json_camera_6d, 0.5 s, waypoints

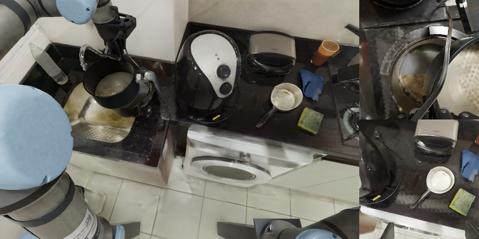R 400 -94 438, -1 -2 100, 100 -2 1, 88. L -226 -231 734, 6 54 84, -31 81 -50, 8. Camera 773, 0 -45 -89
{"right": {"position": [0.400, -0.094, 0.438], "rotation": [-0.016, -1.000, -0.018, 1.000, -0.016, 0.012], "gripper": 0.088}, "left": {"position": [-0.226, -0.231, 0.734], "rotation": [0.947, 0.234, -0.219, -0.315, 0.809, -0.497], "gripper": 0.008}}

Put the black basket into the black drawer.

{"right": {"position": [0.400, -0.094, 0.437], "rotation": [-0.016, -1.000, -0.018, 1.000, -0.016, 0.012], "gripper": 0.088}, "left": {"position": [-0.227, -0.246, 0.744], "rotation": [0.966, 0.162, -0.200, -0.244, 0.825, -0.510], "gripper": 0.000}}
